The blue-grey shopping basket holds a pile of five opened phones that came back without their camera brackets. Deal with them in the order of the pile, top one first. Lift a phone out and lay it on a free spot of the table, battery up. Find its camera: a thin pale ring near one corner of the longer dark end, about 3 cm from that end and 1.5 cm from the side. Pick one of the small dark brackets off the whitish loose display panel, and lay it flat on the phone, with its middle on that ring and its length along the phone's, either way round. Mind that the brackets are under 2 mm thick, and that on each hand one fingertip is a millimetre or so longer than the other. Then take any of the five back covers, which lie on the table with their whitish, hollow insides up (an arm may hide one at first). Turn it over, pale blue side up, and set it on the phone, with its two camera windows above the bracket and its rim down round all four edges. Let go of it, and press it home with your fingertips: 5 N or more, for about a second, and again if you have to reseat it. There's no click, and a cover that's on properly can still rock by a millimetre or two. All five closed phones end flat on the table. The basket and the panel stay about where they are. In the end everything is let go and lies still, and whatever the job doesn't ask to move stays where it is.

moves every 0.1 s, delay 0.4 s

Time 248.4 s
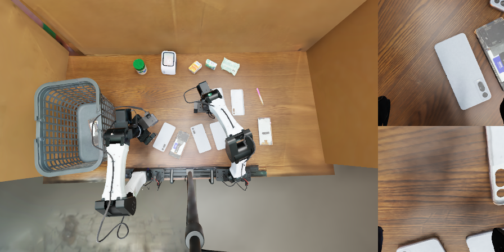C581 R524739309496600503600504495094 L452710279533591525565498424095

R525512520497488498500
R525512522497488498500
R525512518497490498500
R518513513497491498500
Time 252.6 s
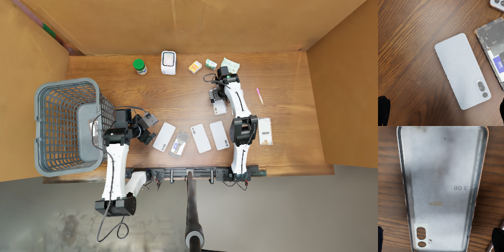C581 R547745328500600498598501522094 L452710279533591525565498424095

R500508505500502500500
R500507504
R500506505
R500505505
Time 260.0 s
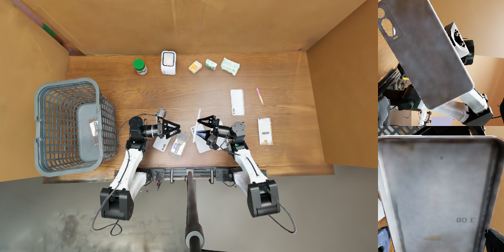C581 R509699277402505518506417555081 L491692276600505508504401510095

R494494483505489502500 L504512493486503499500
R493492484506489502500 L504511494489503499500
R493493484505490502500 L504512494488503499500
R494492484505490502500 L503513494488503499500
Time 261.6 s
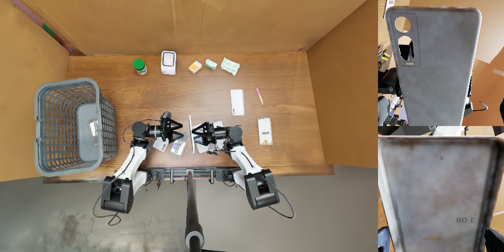C581 R504695266400497491499407536081 L494694274600500501500407536095

R500497500
R500498501
hold
hold
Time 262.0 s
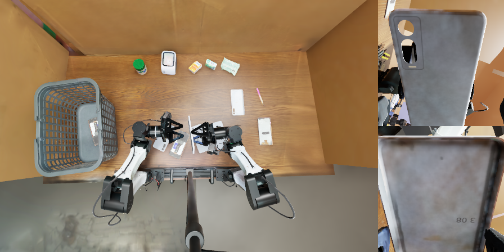C581 R503694266401497489499407536081 L494695273600500501500407537095

hold
L502500500
L504500500
L508500500
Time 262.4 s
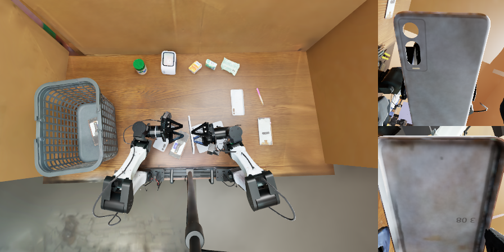C581 R503694265401497489499406535081 L494695273600501501500407537095

L512501501501498500500
L514500503501496500500
L512500505501495500500
L510500507501494500500
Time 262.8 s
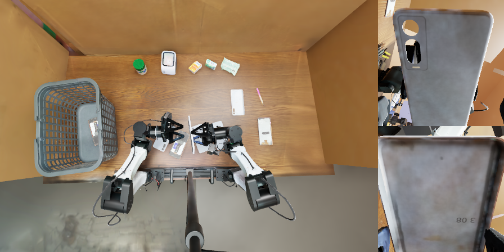C581 R503694265401497489499406535081 L495695272600501500501407537095

L506500507501494500500
L506500507500495500500
L507499506501495500500
L508499505501496500500
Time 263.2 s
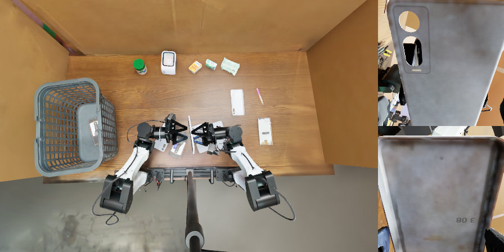C581 R503694265401497489499406535081 L499695271600501499501407536095

L508499506501495500500
L505498506501496500500
L502498507501496500500
L500498507501496500500
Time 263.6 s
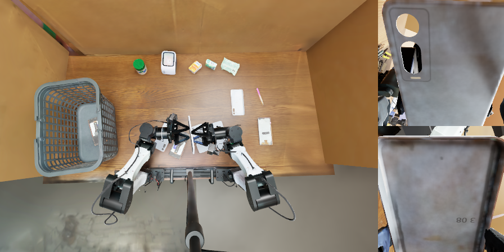C581 R503694265401497489499406535081 L502696271600501500501407537095

L500498506501497499500
L500498505501497499500
L500498505
L500499504
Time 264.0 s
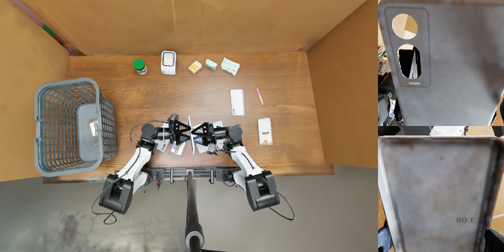C581 R503694265401497489499406535081 L503696271600502502501407536095

L500499503
hold
hold
hold
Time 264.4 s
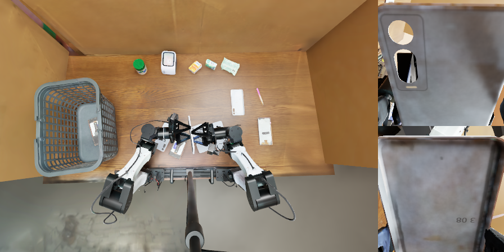C581 R503694265401497489499406535081 L503696272600501503500406535095

hold
hold
L500500499500500500495
L500500499500500500495
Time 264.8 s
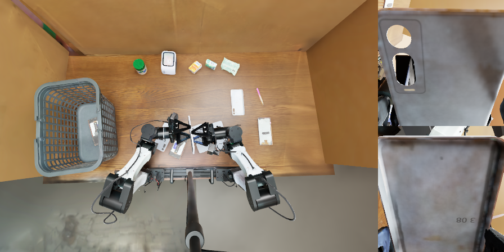C581 R503694265401497489499406535081 L503695273600501505499407536095

L500500499500500500492
L500500499500500500492
L500500499500500500492
L500500499500500500492
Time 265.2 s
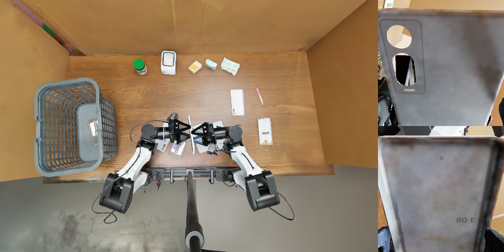C581 R503694265401497489499406535081 L503695273600501505499407536092

L500500499500500500492
L500500499500500500495
L500500499500500500495
L500500499501500500506
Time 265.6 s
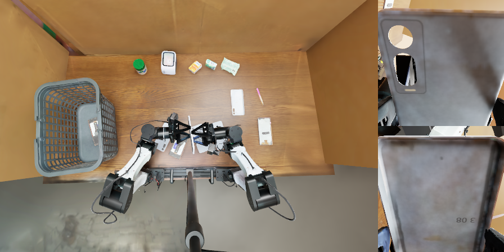C581 R503694265401497489499406535081 L503696273600501505499407536082

hold
hold
hold
R500500500500500500514
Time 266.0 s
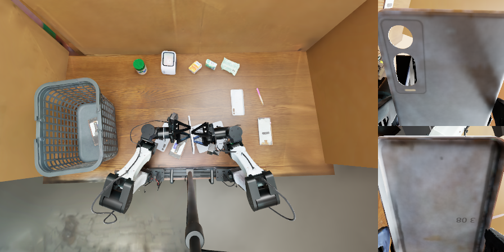C581 R503694265401497489499406535081 L503696273600501505499407536081

R500500500500500500514
R500500500500500500508
L500498501
L500498501
L500498501
R504500501500501500500 L500498501
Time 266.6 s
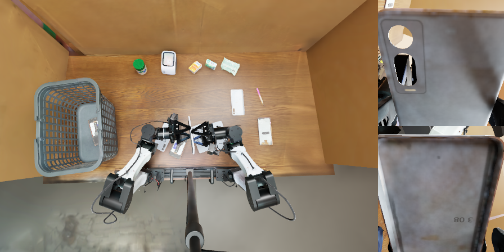C581 R503694265401497489499406535094 L503696272600501505499407537081

R508501501500503500500 L500498501
R517501502499506500500 L499498501
R526504503498509500500 L498498501
R530508502493512500500 L494499501
R528514500487512501500 L490498500
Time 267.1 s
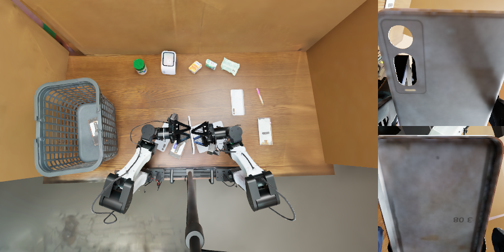C581 R504693265401497489499406535094 L503696272600501505499407536081

R524516499480513502500 L486499499
R522519501473514502500 L484501497500501501500
R520517502472516503500 L485505495501502502500
R520516504474518504500 L487506493503502502500
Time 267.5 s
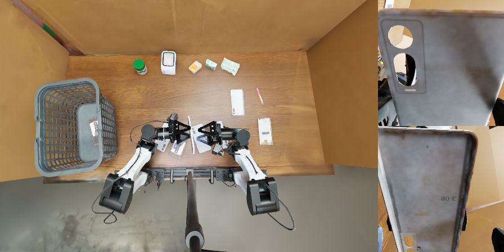C581 R511692267400496501504405531094 L503696273600501505499406535081

R520517505475519504500 L489507493505501502500
R520518507475520505500 L491509493505501503500
R520517507477521505500 L493511493506500504500
R521518508477521505500 L494510494508500505500
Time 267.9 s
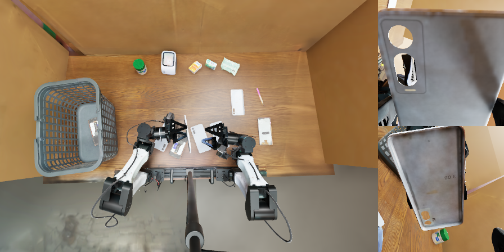C581 R518695267401496515511413548094 L498696273600502507499406535081

R522518508478522504500 L495510494510500506500
R522519508479522504500 L495509497512499506500
R523519508482523504495 L496506500514498506500
R523519508482523504495 L496505502513498507500
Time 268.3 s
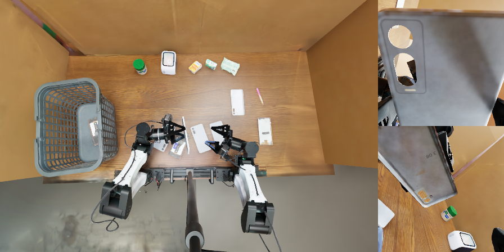C581 R524697268406498533525428564094 L496699272600506507503406534081

R524522509481524504492 L496505503512498507500
R524520510482524504492 L497502505514498507500
R525518511483525503492 L498500505514499508500
R526516511484525504492 L498501505513499509500
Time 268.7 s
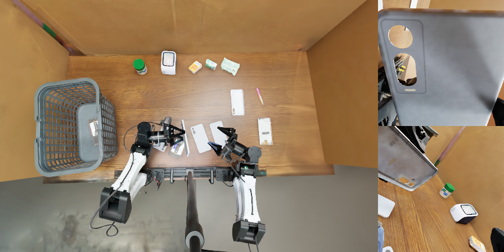C581 R530699268415503552541442571091 L495704269599513507510405530081

R527510512486526503492 L498501505513500509500
R528507512486526503492 L499501505513500509500
R528506511487526503492 L499501504512501510500
R528506510487527504492 L499501503511502510500
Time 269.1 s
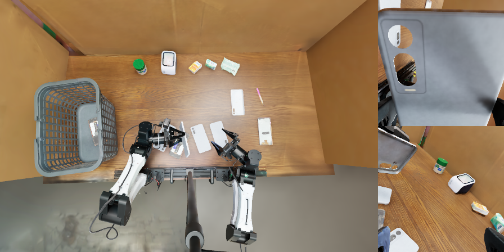C581 R536706269428513568559460570079 L494708268597522510519405526081

R527507509487527504492 L499501503511502511500
R529507509487527504492 L500501504511502511500
R530508509487528504492 L500502504511502511500
R530508508488528505492 L499502504510503512500
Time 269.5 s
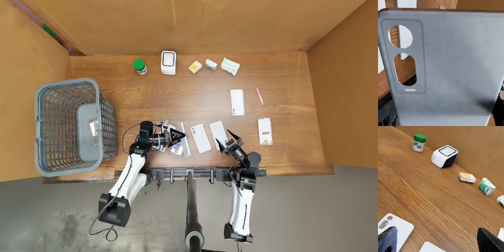C581 R543710271446524581576472559067 L493712267594532511530407521081

R530508507488529505492 L499503503509503512500
R532509507487530505492 L499503505509503513500
R532510507487530505492 L499504504508503513500
R533511506487530506492 L498504505507503513500
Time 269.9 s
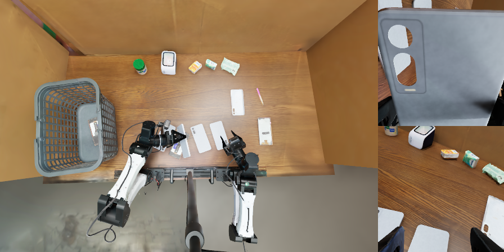C581 R549713272464534587588483543055 L493715266589543511542410515081

R532510505488530506492 L498505505506503513500
R531509505489530506492 L498506505505504514500
R529509504489529506492 L499507504504504514500
R529509503489529506492 L499506505505504514500
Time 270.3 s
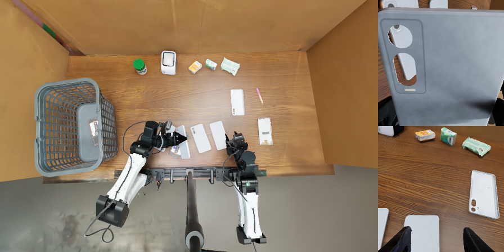C581 R555716273483545588597492523043 L492718265583555510554417508081

R528508503490529507492 L498506505505504514500
R527507503491529507494 L498506505504504514500
R527508502491528507500 L498506505504504513500
R527508502491528508500 L498506505504504513500
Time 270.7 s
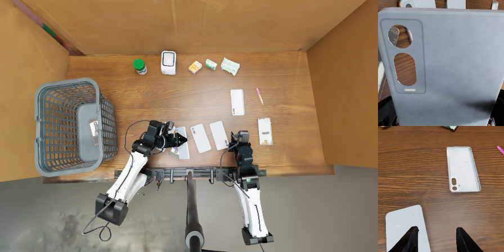C581 R563720274503557582600500497031 L491721264574566508566425503081

R527507502491528508500 L498505504503504514500
R526507502491528508500 L498505504503504514500
R525508502492527508500 L498505505504504514500
R525508502492527508500 L498506505504504513500
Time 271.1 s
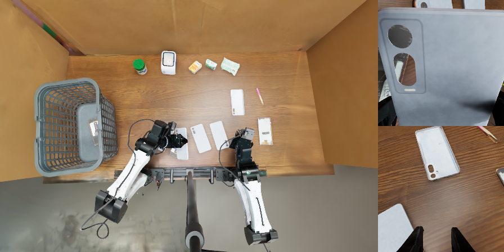C581 R570723274518568571596505471024 L491724263564576506577436497081

R524508501492526509500 L498506505503504514500
R523507502492526509500 L498505505503504514500
R522509501491525510500 L498505505503505514500
R520508502492524511500 L497505505503505513500
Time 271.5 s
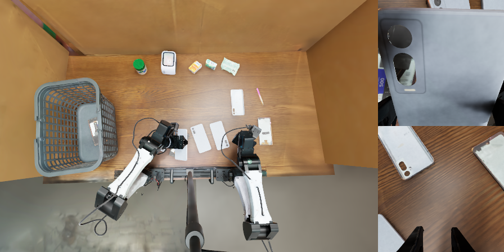C581 R577726275528578555584508446024 L490727262553585504585448491081

R519510502492523512500 L497505505503505513500
R517510503492523512500 L498505505503505513500
R517511502491522513500 L498504505503505514500
R517511502491522513500 L498505505503505514500
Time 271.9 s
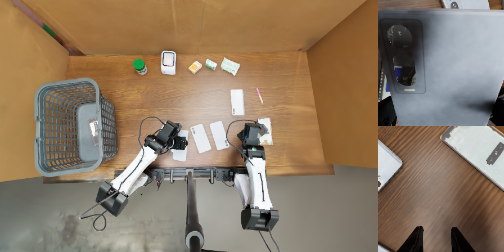C581 R584729275533587537566507425024 L490729261540591502591460485081

R517511502491522514500 L498505505503505514500
R516512503491521514500 L498505505503505514500
R515512503491521514500 L497506505503505514500
R515512502491520515500 L497507506503506513500
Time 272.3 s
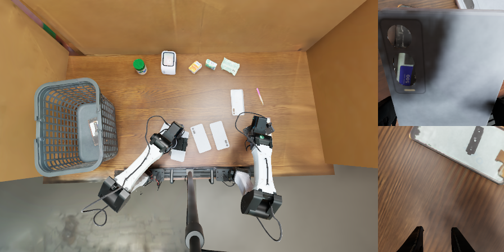C581 R591732275528594519545505411024 L489732261528596501594473478081

R515513502491520515500 L498509505503506513500
R515513502491520516500 L498510505503506513500
R515514503491518516500 L498512505502504511500
R516515503492517515500 L498513505502503509500
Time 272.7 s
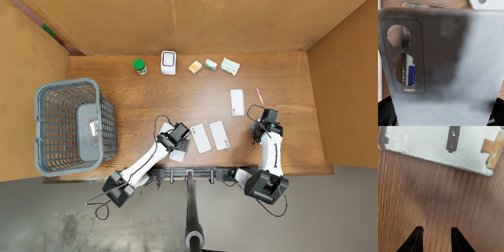C581 R596735275516599503524499403024 L489734260515599501595486471081

R519517504497510511500 L499515505502502506500
R522520503501505507500 L499517504502501504500
R525521503505497502500 L498519502501500504500
R525521504508492498500 L494521498499500505500
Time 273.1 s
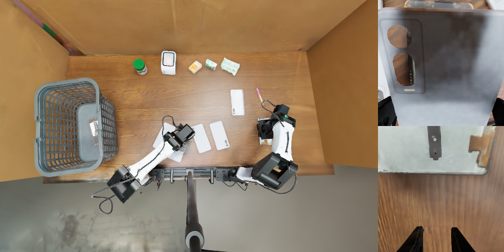C581 R602738276499600491504491401024 L488738260503600501594498465081

R520520501507489497500 L493519497498500505500
R508519493502491500500 L493514497499499504500
R504519489500492501500 L494513497499499503500
R505518491501492500500 L494513497499499503500
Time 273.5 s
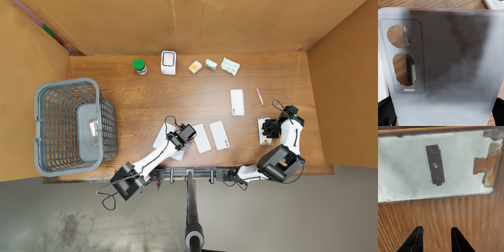C581 R611742278495600495497495400024 L489742262502600504593500463081

R505518491501493500500 L494513497498499503500
R503517491500493500500 L494513496498499504500
R502516491500494500500 L494512497498499504500
R502516491500495500500 L494512497498499503500
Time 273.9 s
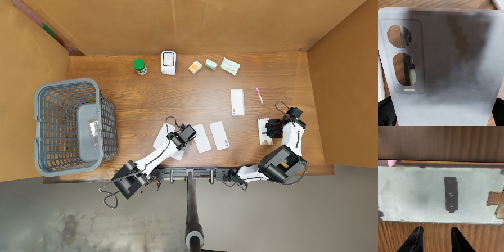C581 R617744280500600502505502400024 L489745262501600504593501463081

R502515491500495501500 L494511497499499503500
R502514491500495501500 L494511497499499503500
R499513491500496501500 L494510497499499503500
R496513491499497502500 L494509497498499503500
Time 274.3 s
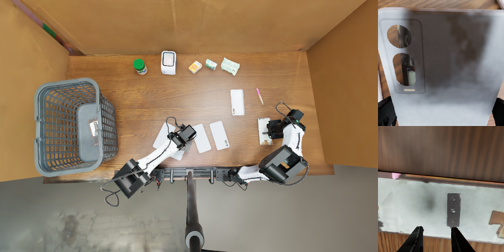C581 R620747280503600506510506401024 L489746262501600504593501463081

R495512491498498503500 L494508496498499504500
R496510492498499502500 L494508497498499504500
R496510492498499502500 L494507497499499503500
R496510492498499502500 L494506497499499503500
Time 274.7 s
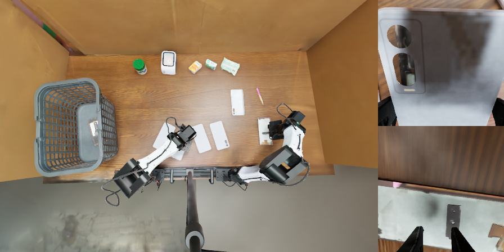C581 R622748280504600509514508401024 L489747262501600504593500463081

R497509493 L495505498
R498506495 L497504499
R498504498 L498502499
R499503499
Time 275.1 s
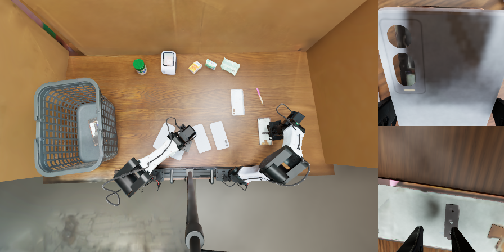C581 R621749280504600509515508401024 L488748261500600504593501463081

R499503499
R499503499
R499502499
hold
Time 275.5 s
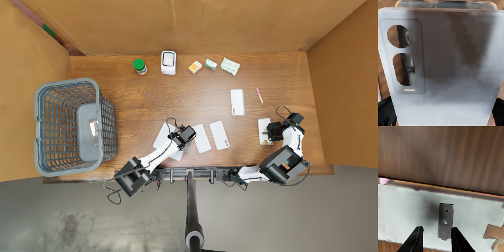C581 R621750278503600508515507401024 L487749261498600503593503463081

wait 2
L501503500499500500509
L502506500
L503508501
L503508501
L502505502
